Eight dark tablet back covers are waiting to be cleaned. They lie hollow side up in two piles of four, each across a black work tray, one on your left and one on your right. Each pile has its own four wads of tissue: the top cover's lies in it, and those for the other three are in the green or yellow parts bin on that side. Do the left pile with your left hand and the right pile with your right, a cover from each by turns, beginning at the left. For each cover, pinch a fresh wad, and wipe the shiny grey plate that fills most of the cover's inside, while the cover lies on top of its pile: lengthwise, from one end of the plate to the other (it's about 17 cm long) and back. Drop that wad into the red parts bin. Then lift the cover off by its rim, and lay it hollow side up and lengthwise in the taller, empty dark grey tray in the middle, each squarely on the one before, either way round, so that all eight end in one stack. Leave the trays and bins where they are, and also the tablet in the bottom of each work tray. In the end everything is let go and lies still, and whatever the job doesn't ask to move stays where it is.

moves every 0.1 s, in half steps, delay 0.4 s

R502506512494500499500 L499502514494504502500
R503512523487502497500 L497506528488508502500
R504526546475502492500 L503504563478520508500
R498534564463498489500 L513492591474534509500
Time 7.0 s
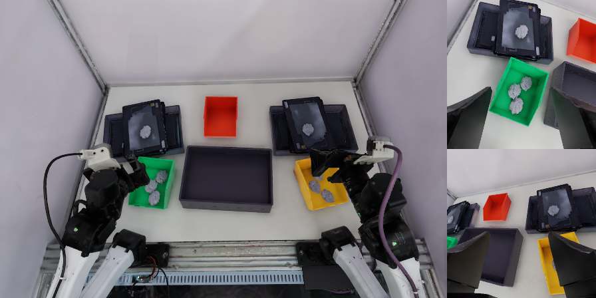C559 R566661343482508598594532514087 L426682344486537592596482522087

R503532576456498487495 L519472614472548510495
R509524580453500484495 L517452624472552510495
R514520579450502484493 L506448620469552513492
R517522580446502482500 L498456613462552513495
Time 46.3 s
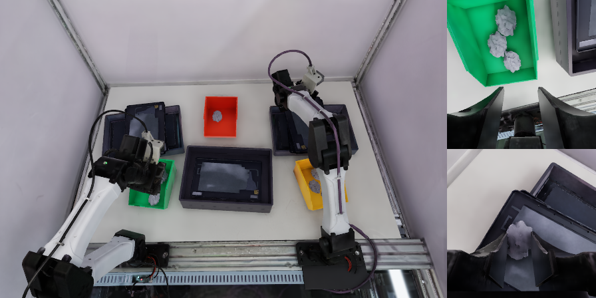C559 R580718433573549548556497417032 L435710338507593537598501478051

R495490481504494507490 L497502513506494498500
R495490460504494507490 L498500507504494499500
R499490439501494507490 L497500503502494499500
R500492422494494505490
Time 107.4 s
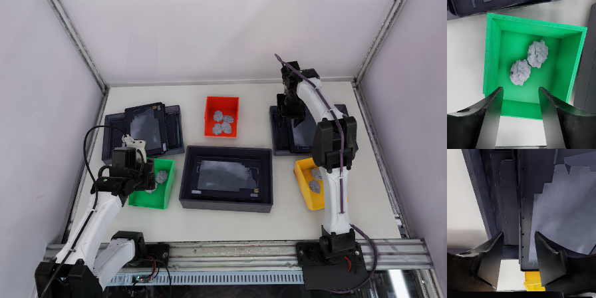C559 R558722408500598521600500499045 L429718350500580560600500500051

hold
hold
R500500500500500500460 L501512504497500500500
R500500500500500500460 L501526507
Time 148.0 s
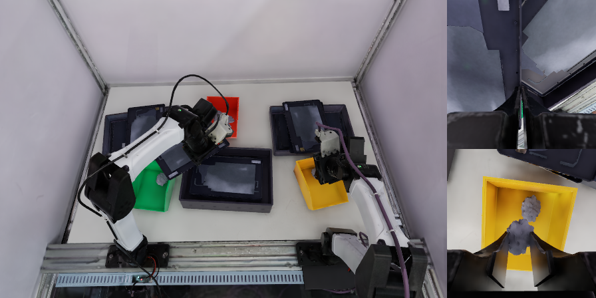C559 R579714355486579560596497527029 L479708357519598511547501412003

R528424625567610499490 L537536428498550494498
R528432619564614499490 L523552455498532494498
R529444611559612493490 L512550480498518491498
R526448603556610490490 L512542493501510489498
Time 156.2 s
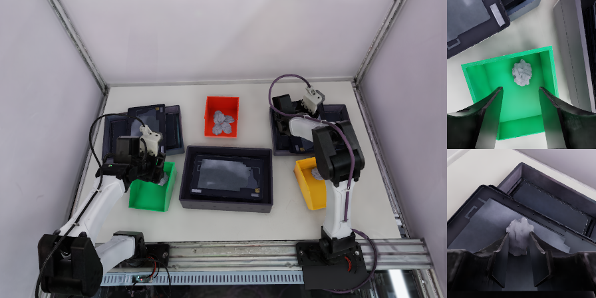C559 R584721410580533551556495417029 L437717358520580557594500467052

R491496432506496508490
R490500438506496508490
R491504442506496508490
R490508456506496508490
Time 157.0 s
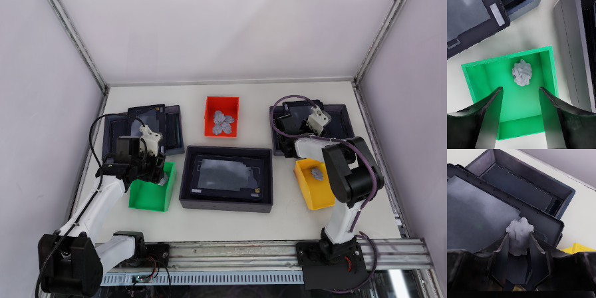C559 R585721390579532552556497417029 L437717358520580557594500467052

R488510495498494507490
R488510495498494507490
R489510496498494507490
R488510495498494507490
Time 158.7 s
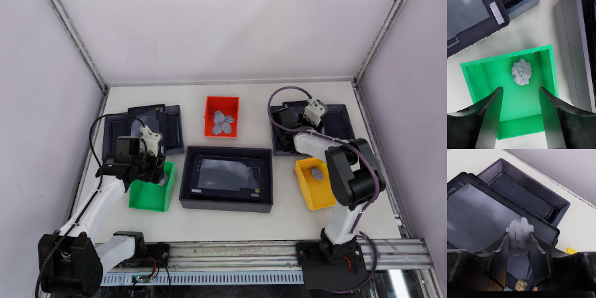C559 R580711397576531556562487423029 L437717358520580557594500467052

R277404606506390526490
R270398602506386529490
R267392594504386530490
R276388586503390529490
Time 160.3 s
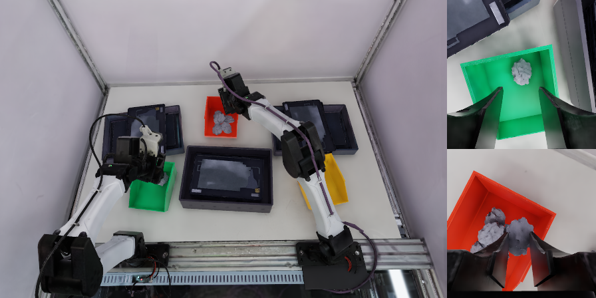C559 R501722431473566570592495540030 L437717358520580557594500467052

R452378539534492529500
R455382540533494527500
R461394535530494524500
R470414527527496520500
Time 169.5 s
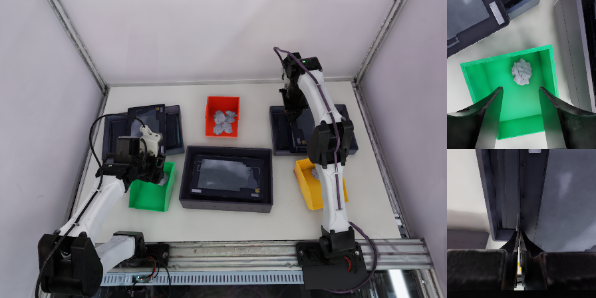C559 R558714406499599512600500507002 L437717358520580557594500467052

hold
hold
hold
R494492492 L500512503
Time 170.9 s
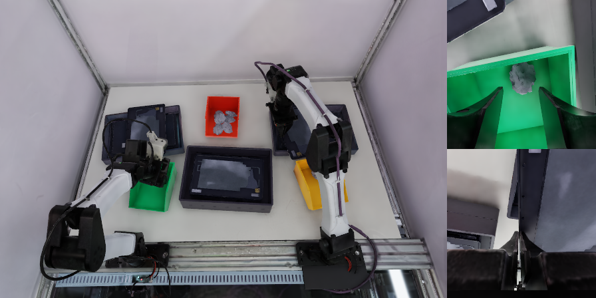C559 R544710386499600506596499529002 L437732359518586548594499467052

R402490394506422511498 L505504512506500501500
R402484391506422511498 L503498510
R401484390505422512498 L505496509
R403488388503424510498 L504496507
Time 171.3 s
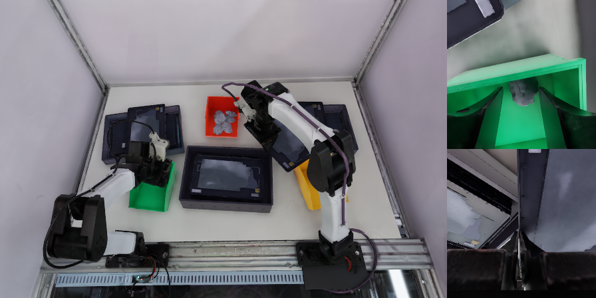C559 R527710367496600506574499567002 L437736361518585549594499467052

R406492386502426509498 L505496506
R420496400500436510498 L504498505
R430502412499444508498 L503498503
R454520444499464508498
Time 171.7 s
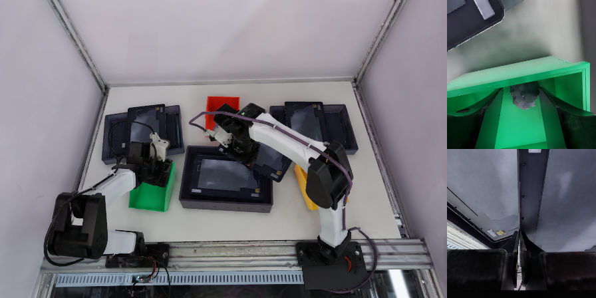C559 R513709351493600504545499589002 L437736361518585550594500467052

R472540469501478507498
R488548489499490506498
R495548497499496506498
R491534502501498507498
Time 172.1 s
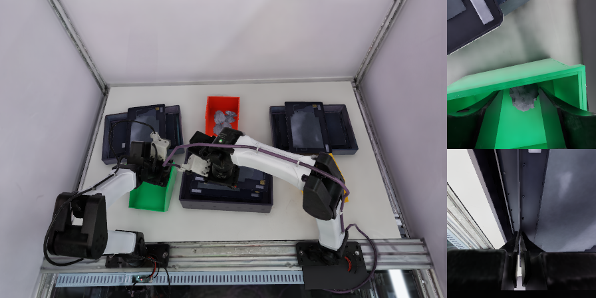C559 R500710335490600502513500599002 L438735362518584551594500466052

R490528503499500508498
R493518504499500508498
R496514501499500506498
R499512498
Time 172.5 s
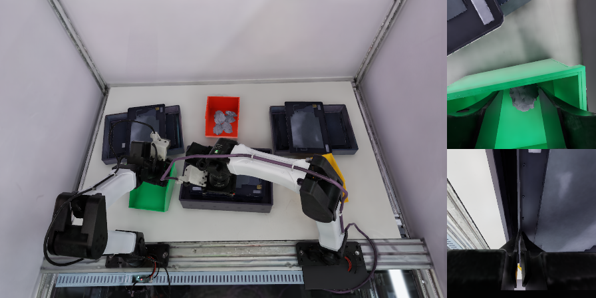C559 R500715335491600501510500599002 L438735362518584551594500467052

R499510498
R500510497
R500510497
R500508497
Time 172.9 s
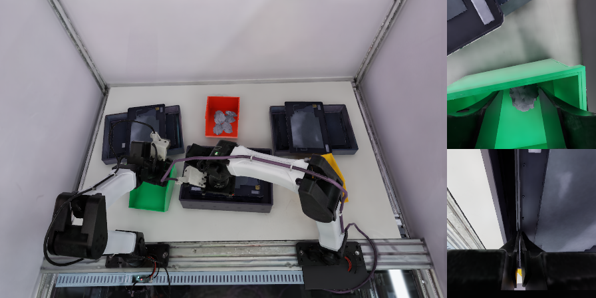C559 R499717335489599502510499599002 L438735362518584551594500467052

hold
hold
R497496497
R497496497
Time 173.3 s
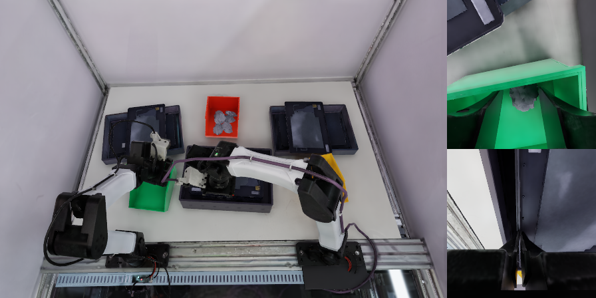C559 R499718335489599502510499600002 L438735362518584551594500467052

R497496497498500504514 L500500500500500500460
R497496497498500504512 L500500500500500500460
R497496497497500503511 L500500500500500500470
R502494499 L500500500500500500480
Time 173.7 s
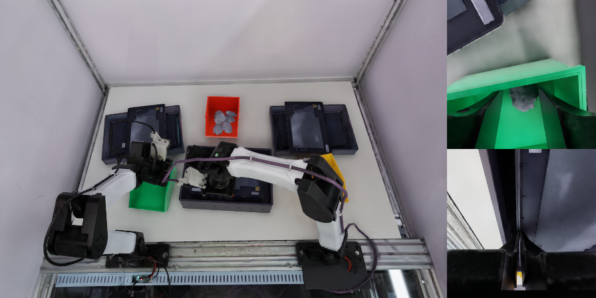C559 R499718335489599502510499600002 L438735362518584551594500467052

R503494500 L500500500500500500480
R504494502 L500500500500500500480
R504496502
R504496502
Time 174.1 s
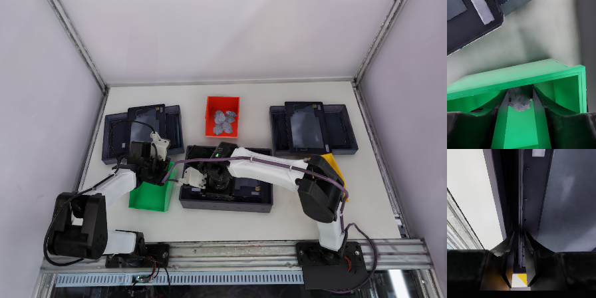C559 R499719334487599500509501600014 L438735362518584551594500467033

R504482502
R504468502
R508444504502502499500
R515426503502504499500
R532436510507516502500 L500484500502500499490
R550454516509526505500 L499468498
R576482526515542509505 L498436491
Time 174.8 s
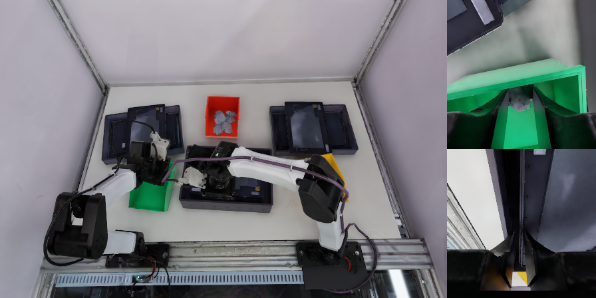C559 R499715334487599500510501600014 L438735362518584551594500467033

R593508535519556510505 L497406487500500497490
R607520544523568515510 L498382494505502496490
R607518551527574520507 L499376496503504495490
R618508561532582526512 L509388514514518489490
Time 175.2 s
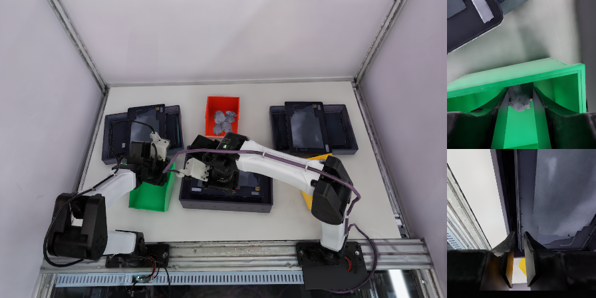C559 R504706335483598504516499599014 L438734361518585550594500467033

R628500568534588529507 L518394532523532484490
R635496575537590532512 L523394572546552480490
R637494581536592535507 L528382604566568477490
R638494586538590533512 L492412629569572474490
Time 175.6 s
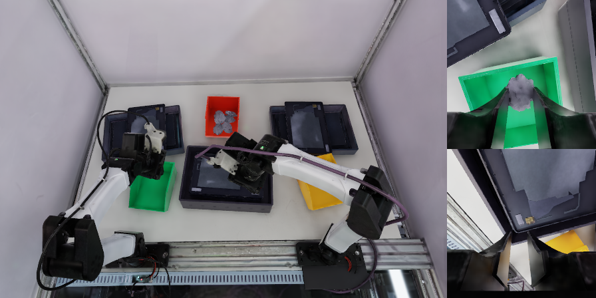C559 R524708338479596517547494588026 L438717362520581556594501466033

R642496590537588532507 L455444643565570475490
R648502591536586528511 L426494634553558477490
R653508591535584523507 L421526617545550479490
R624536572521566516508 L448538579538542484490
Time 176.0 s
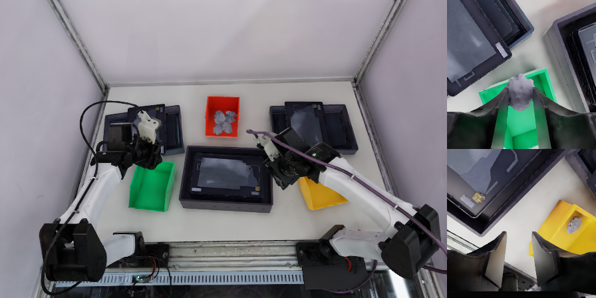C559 R549706347478587543582493556038 L438706372539567563585499448033

R593558553512548511500 L467538551534534488490
R544568531499524508500 L488522520529526491490
R514568517491512508500 L500512503523518494490
R500544516494506505500 L505508491516514494490
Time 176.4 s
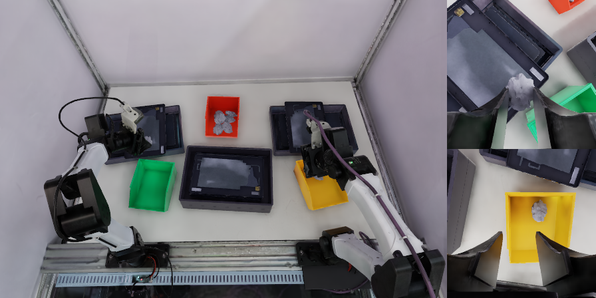C559 R575707356496578563599496511050 L424716389557554562576495435033

R498526517 L509514482511510494490
R498516517 L507510484508508494490
R500514516 L504508483506508492490
R499514514 L504506486504506492490
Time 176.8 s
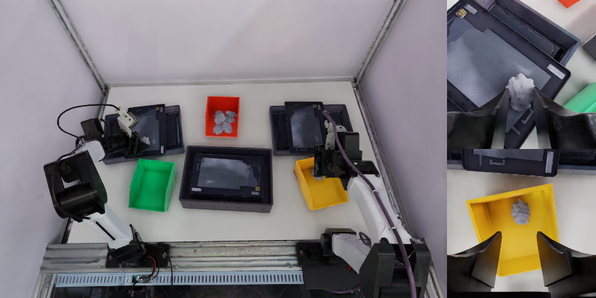C559 R580716357499580560600499503052 L422722390562549562571499430033

R500516513 L504506486501506494490
R500514510 L504506486499504493490
R501508507 L504506486498504494490
R499502506 L504506486498504494490
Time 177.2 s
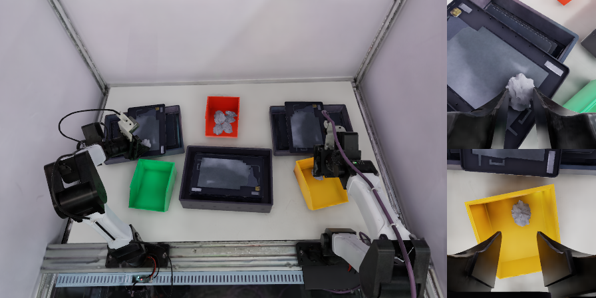C559 R580716358499580561600499503052 L422723390563546562570501428033

L504506486498504494490
L505506488498504494490
L505506488498502494490
R503502497 L505506491496502495490
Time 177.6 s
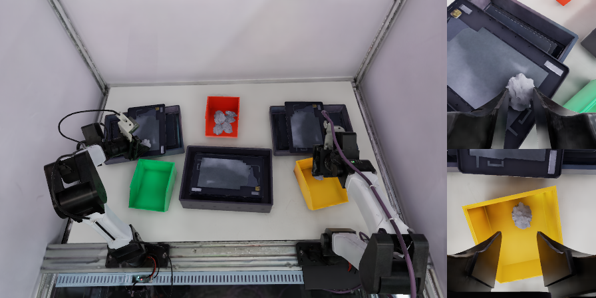C559 R580718359499580561600500501052 L422723390564546562570501428033

R503502497 L506506492
R503502497 L505506493
L503506495
L503506495
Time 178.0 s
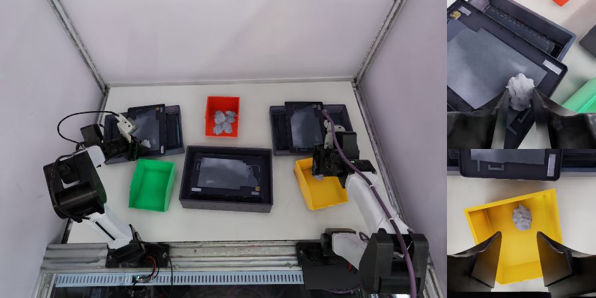C559 R580717359499579561600501501052 L422723389565544562569501427033

L503506495
L503506495
L503504497
L503504497
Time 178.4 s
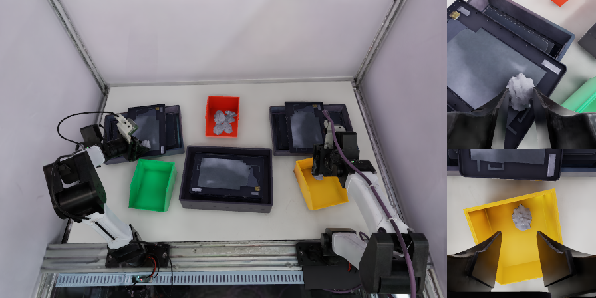C559 R580718359499579561600501501052 L422723389565544562568501427033

L503504497
L503504497
L503504497
L501498504
L499492511
L495490532
L492490550
L490488570
L486486587508498506490
L483480602513498513490
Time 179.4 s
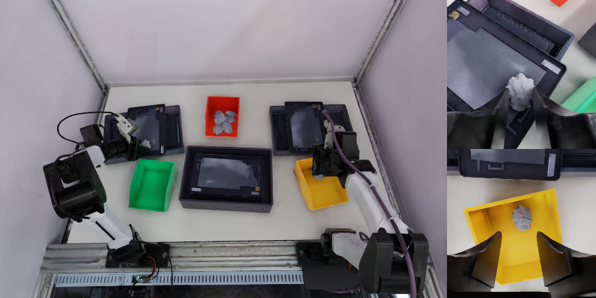C559 R580718359499579561600501501052 L422723389566545560568497427033

L478480609517498517490
L475480611517496520490
L474480610517494520490
L471482609517494520490
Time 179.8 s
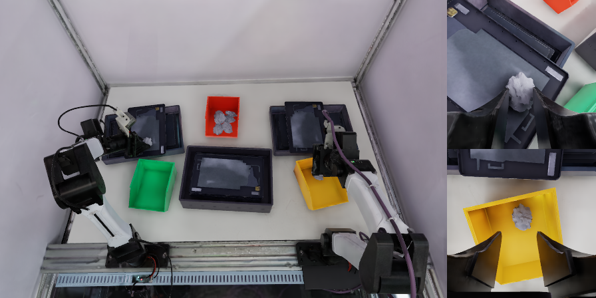C559 R580718359499580560600501501052 L423723395570544557567487427033

L471478609518494519490
L470474611518494519490
L470474611518492519490
L471474609518492519490
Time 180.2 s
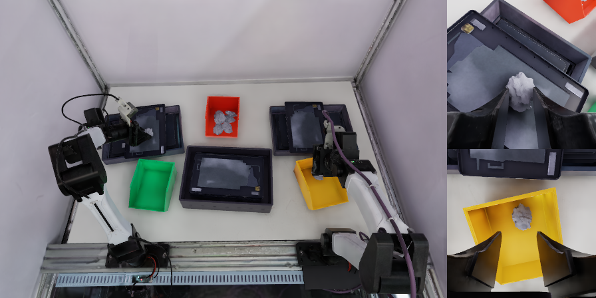C559 R580718359499580560600500501052 L422723406571544556566487426033

L471474609518492519490
L470474608519492520490
L472474604518494519490
L475474586518494519490
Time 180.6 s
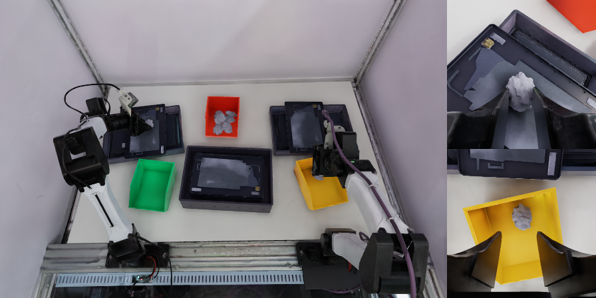C559 R580718359499580560600500501052 L421723418571544555566487426033

L479476569517494517490
L482476544517492517490
L483474530518494516490
L488474510518494516490
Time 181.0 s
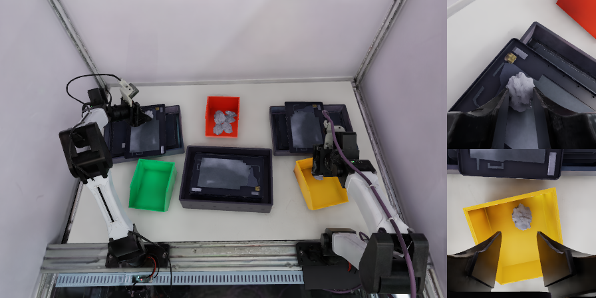C559 R580718359499580560600500501052 L419723427570545556566488426033

L490474490518494516490
L491474471517494514490
L493472454513494513490
L494472448510494512490
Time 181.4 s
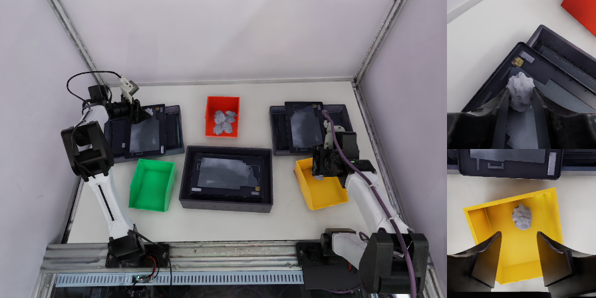C559 R580718359499580560600500501052 L419723428570545556566488426033

L494472448510494512490
L491470448512494511490
L489470449513494513490
L486470449515494511490
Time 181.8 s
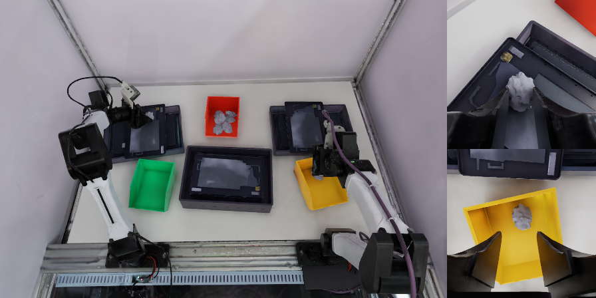C559 R580718359499580560600500501052 L421723421569544557566491426033

L488470451516496513490
L488470451516496513490
L491470451516496513490
L490470454516498510490
